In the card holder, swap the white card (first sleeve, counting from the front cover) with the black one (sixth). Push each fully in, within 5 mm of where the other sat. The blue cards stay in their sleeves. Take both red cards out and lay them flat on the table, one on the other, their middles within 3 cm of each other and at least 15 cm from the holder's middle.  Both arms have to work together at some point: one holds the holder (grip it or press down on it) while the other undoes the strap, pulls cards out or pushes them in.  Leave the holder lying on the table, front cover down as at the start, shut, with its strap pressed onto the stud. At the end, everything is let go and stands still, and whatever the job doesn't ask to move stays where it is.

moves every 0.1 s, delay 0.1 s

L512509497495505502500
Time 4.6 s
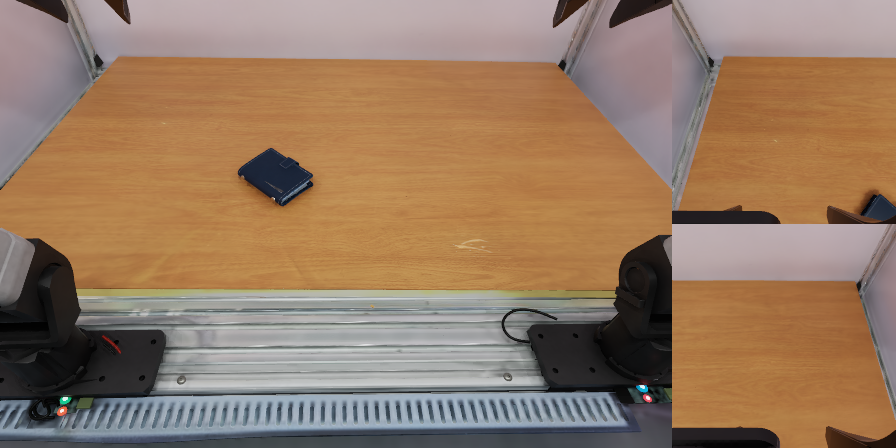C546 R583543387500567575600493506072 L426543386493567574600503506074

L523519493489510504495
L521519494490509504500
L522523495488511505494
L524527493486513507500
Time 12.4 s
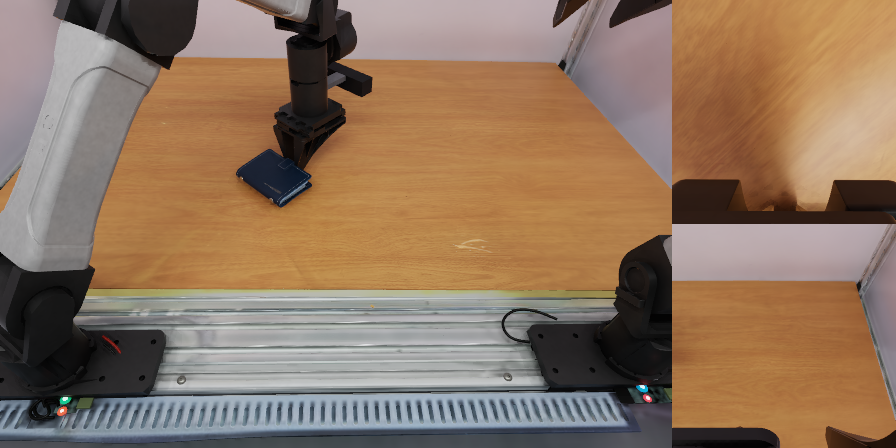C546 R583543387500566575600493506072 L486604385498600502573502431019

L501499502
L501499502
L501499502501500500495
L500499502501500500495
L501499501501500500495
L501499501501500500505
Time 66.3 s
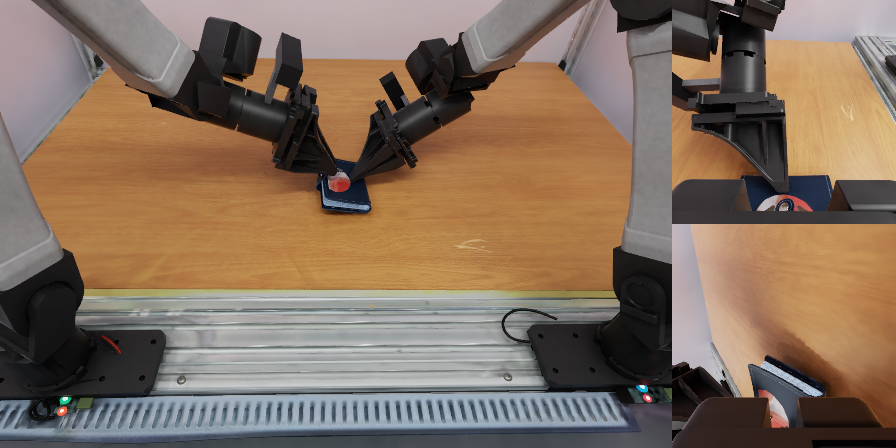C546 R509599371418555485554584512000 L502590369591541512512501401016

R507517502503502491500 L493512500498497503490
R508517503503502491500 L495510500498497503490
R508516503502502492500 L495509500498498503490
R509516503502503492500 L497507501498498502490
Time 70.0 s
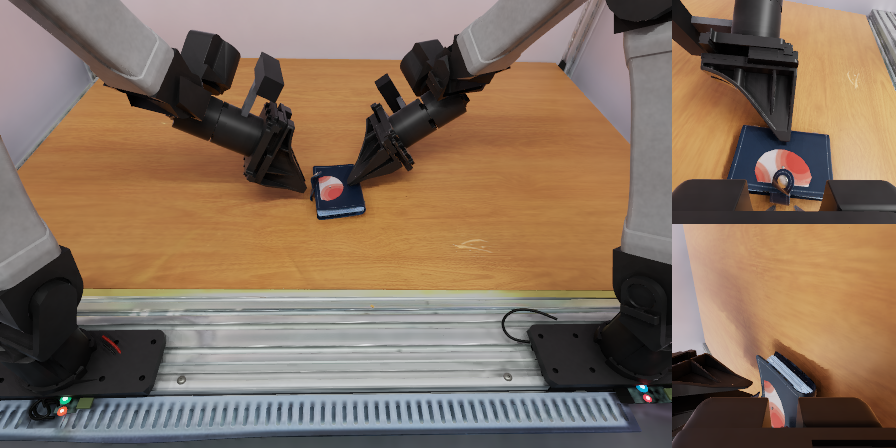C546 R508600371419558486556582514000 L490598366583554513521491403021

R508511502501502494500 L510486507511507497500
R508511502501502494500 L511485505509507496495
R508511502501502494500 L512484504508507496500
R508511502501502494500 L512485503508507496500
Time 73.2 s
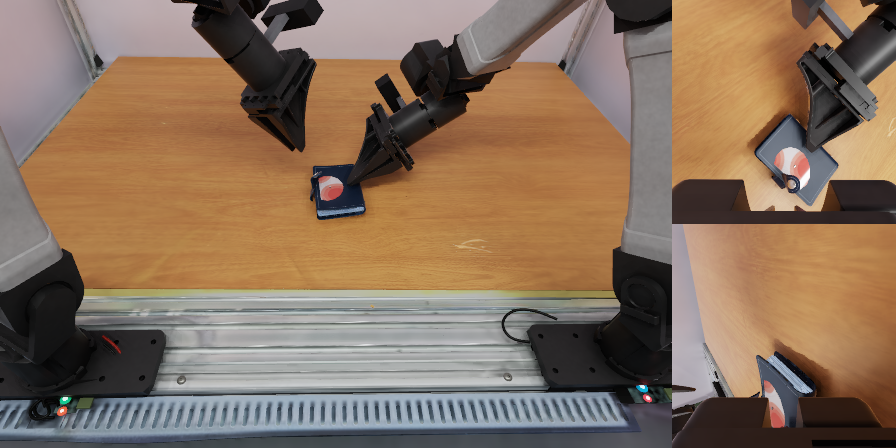C546 R508600371419557486556582514000 L489582372551584516574466441015

R508511502501502494500 L498507506483474508495
R508511502501502494500 L499508506483475508500
R508511502501502494500 L499508506483475507500
R508511502501502494500 L500508506483475507500
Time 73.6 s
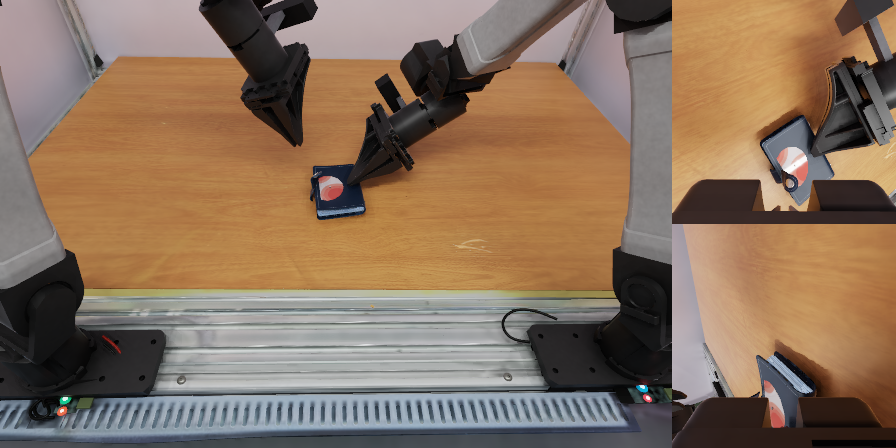C546 R508600371419557486556582514000 L489581374543589512586463465007

R508511502501502494500 L499507506483475507500
R508511502501502494500 L499507507483474508500
R508511502501502494500 L499507508484474508495
R508511502501502494500 L499508508484474508495
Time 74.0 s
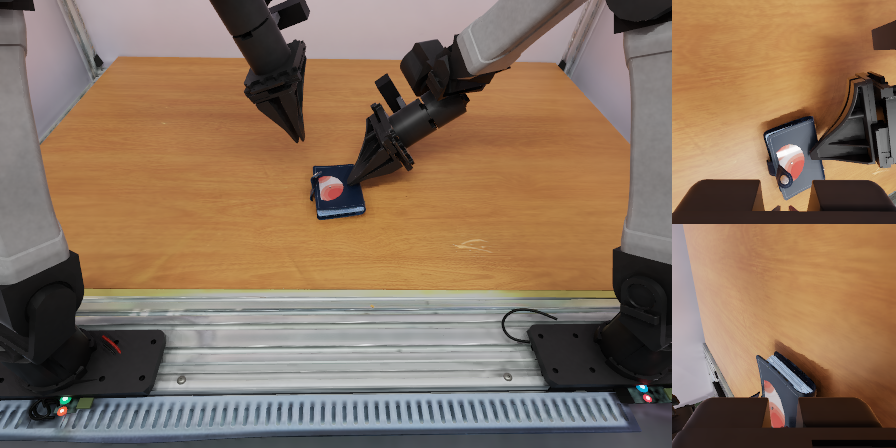C546 R508600371419557486556582514000 L490580374537593505593464489003

R508511502501502494500 L498510507488480506500
R508511502501502494500 L497511506493487505500
R508511502501502494500 L496512504495492504500
R508511502501502494500 L496512504496494504500
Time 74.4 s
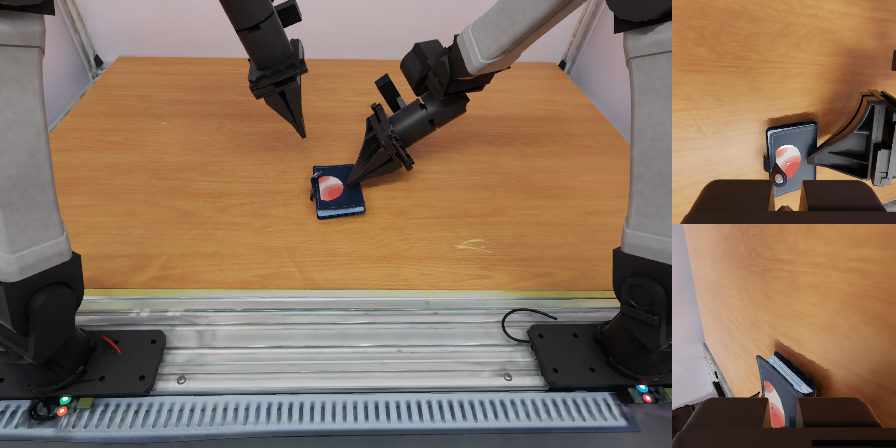C546 R508600371419557486556582514000 L491579375533594501594467506000

R508511502501502494500 L496512504497495504500
R508511502501502494500 L495513504497496504500
R508511502501502494500 L495511503497497503500
R508511502501502494500 L496507502498498502500
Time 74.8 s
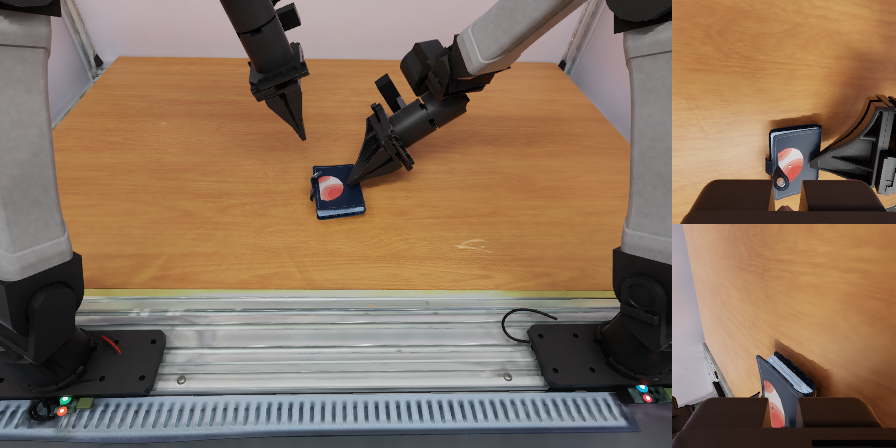C546 R508600371419557486556582514000 L490581376531595500595469510000

R508511502501502494500 L497502502
R508511502501502494500 L499500502
R508511502501502494500 L499499501
R508511502501502494500
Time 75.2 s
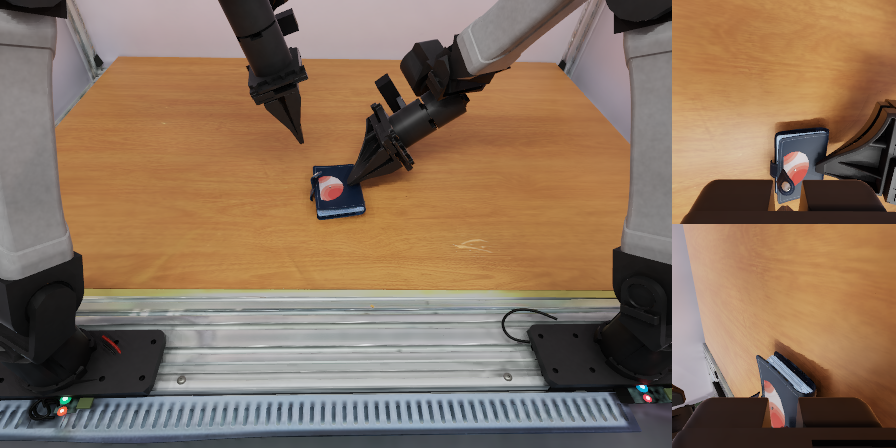C546 R508600371419557486556582514000 L490582376530595500595470511000

R508511502501502494500
R508511502501502494500
R508511502501502494500
R508511502501502494500
R509507501501502494500
R511504500501502494500
R512501499501502494500
R512498499502502495500
R512498499502502495500
R511498500502502496500
R510492500502501496500
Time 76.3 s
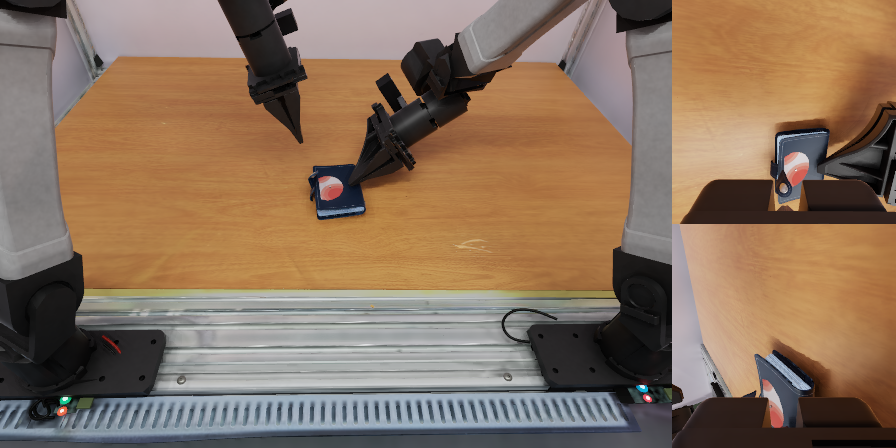C546 R509600371420559486557581513000 L489582376530595500595470512000

R510486500502501496500
R518483503503501497514
R524479508504501499507
R528475512505500501507
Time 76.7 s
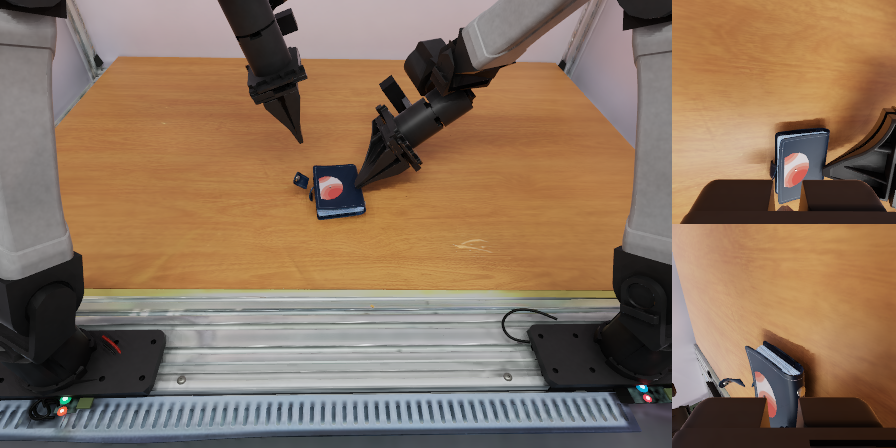C546 R512600369423562484562578510004 L489582376530595500595470512000

R529474515507500502500
R524466519510499506506
R519458521511498509506
R522453523512498511500
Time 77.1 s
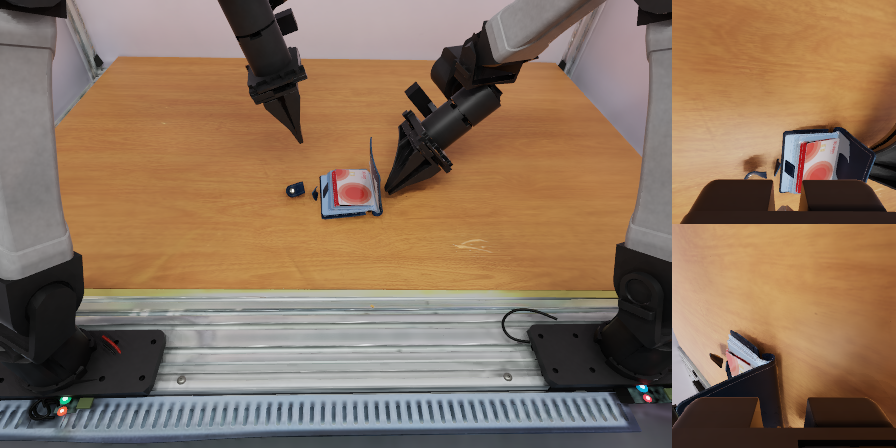C546 R525601368429568482569573504007 L489582376530595500595470512000

R526450525513498512500
R521452523513498512500
R520452523515498513500
R519453522514498513500
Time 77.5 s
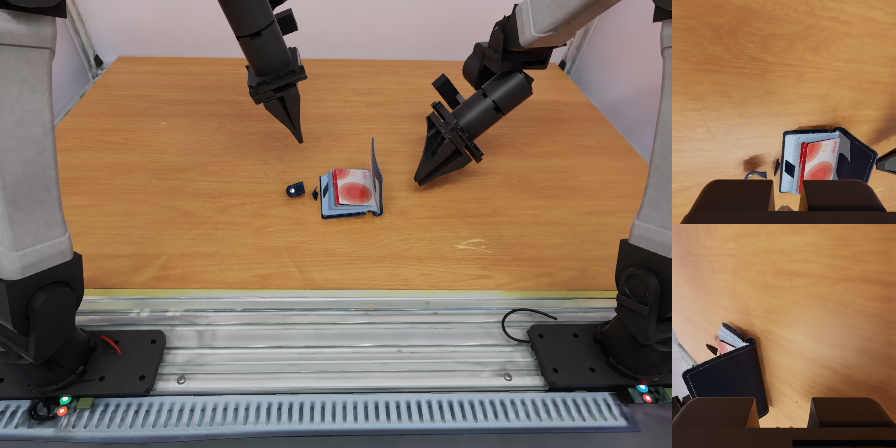C546 R536598370430568481569572503008 L489582376530595500595470512000

R518453522514498512500
R509458523515499512500
R505462521514499512500
R505463517512500511500
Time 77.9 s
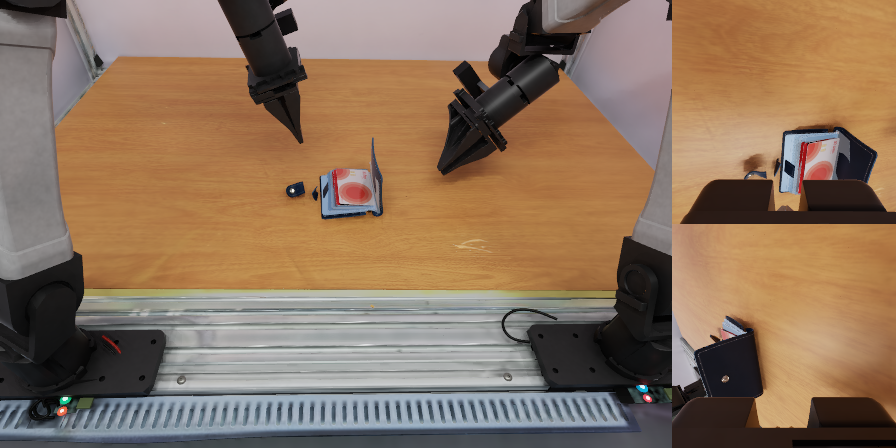C546 R544594372429568481568573507008 L489582376530595500595470512000

R506463519511501511500
R505464520511502511500
R502466519511501510500
R501468518510501510500
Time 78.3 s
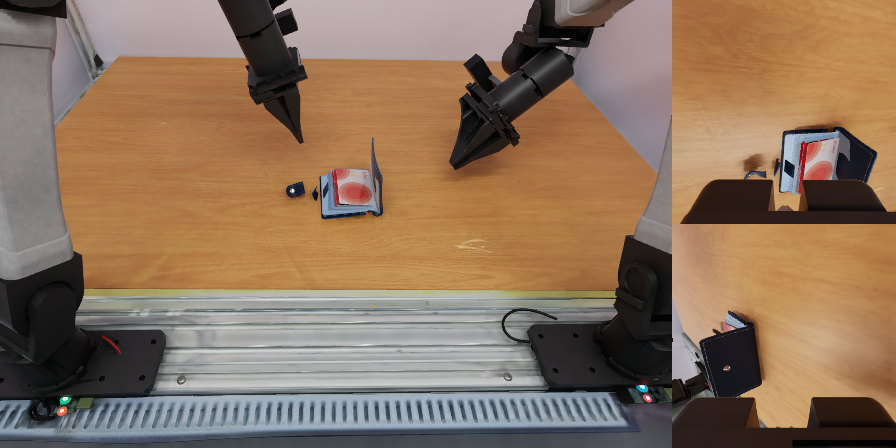C546 R548592372428567482567574508008 L489582376530595500595470512000

R500469518510502510500
R501471518509502509500
R501471517508503509500
R498473517509503509500
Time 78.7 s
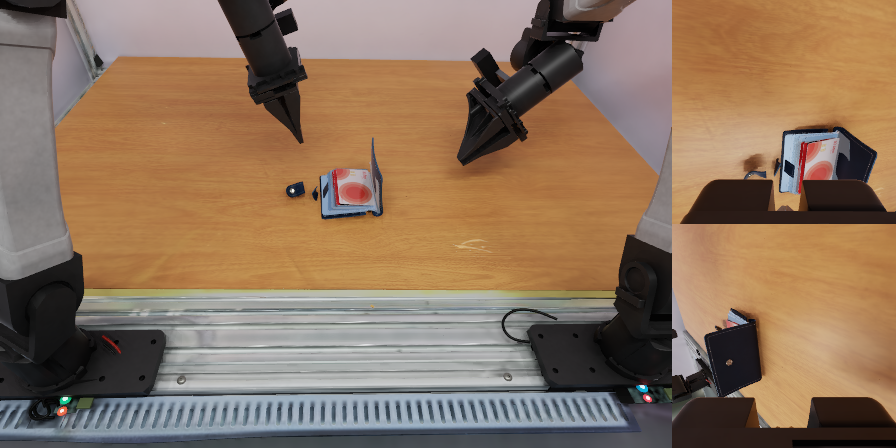C546 R551590373428567482566574510008 L489582376530595500595470512000

R496475517508503509500
R494475515508502509500
R493475515507503509500
R493474516507503509500
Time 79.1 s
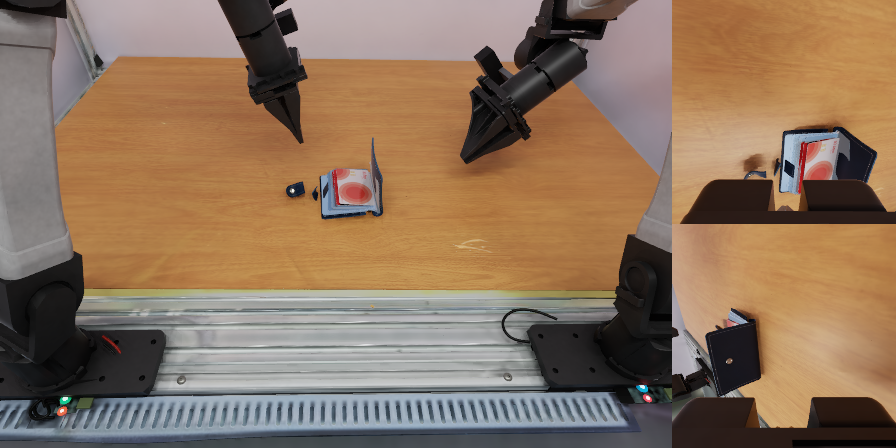C546 R552590373428567482566574511008 L489582376530595500595470512000

R493474515507503509500
R493477513506503508500
R494482508504502507500
R495485505503502505500
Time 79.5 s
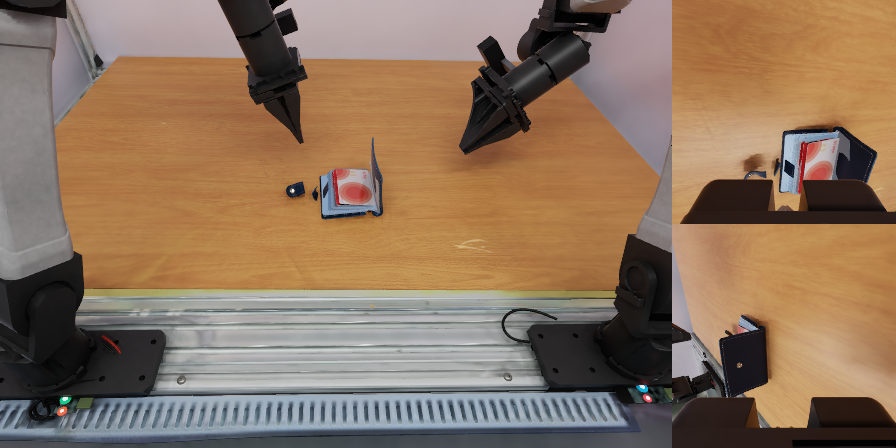C546 R551587376425564485563576512008 L489582376530595500595470512000

R497488503503501503500
R498491501503501502500
R499494501
R500497500
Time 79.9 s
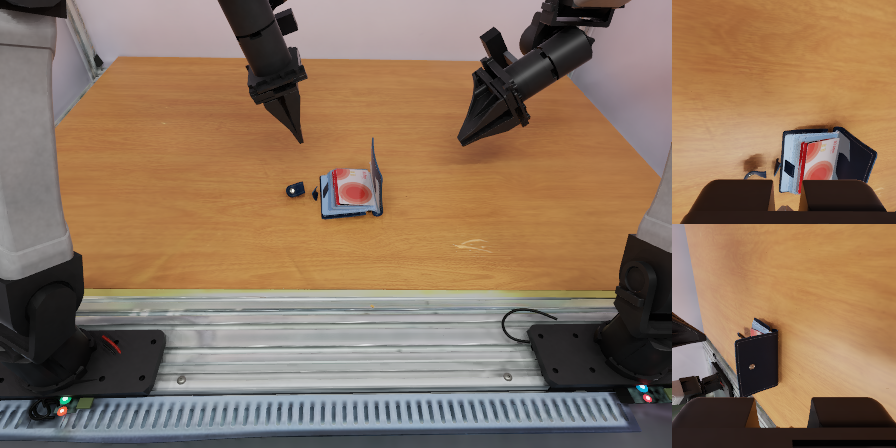C546 R550584377422562487560579513008 L489582376530595500595470512000

hold
R501503499
R501503499
R501502498
R501502498
R500502498
R500502498
R500502498
R500502498
R500502498 L513504498
R500502498 L526508497500502500500
R500502499 L537512497500502500500
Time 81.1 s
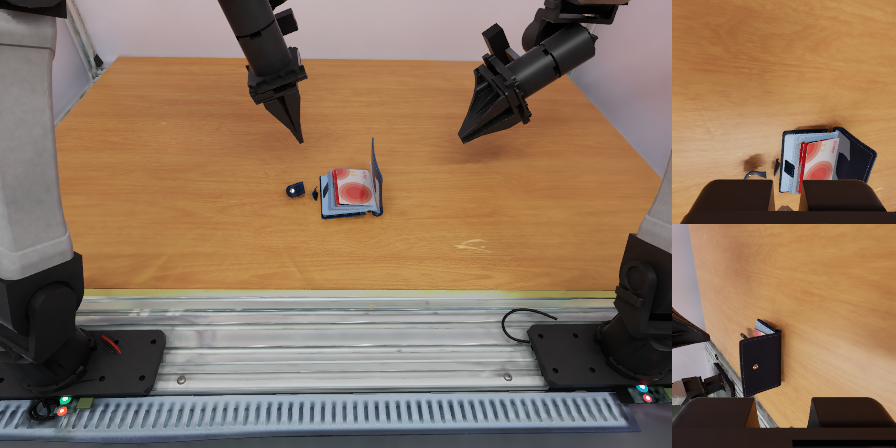C546 R550583377422561488560579514008 L490582376530595500595470511000

L544516495500503500500
L542516494
L540515495500501501500
L535511498
